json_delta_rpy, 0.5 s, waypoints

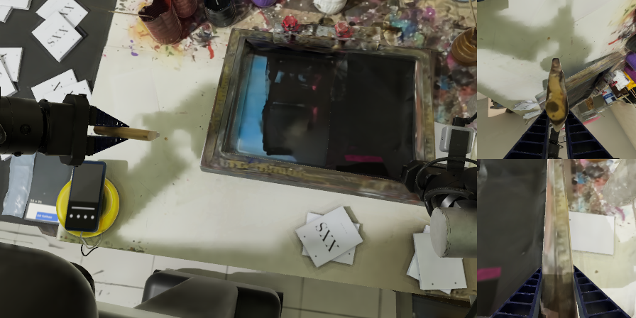R 369 -459 91, 55 1 -83, 1 -100 -1, 39. L 325 120 185, 25 -56 -79, 95 1 30, 21. Camera 175 -177 875, 19 10 -98, 16 -98 -7

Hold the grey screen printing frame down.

{"right": {"position": {"x": 42.1, "y": 1.1, "z": 83.7}, "rotation": {"roll": -0.4, "pitch": 12.2, "yaw": 0.3}, "grip": 0.33}, "left": {"position": {"x": 0.0, "y": -0.2, "z": -0.2}, "rotation": {"roll": 0.0, "pitch": 0.1, "yaw": -0.1}, "grip": 0.00}}
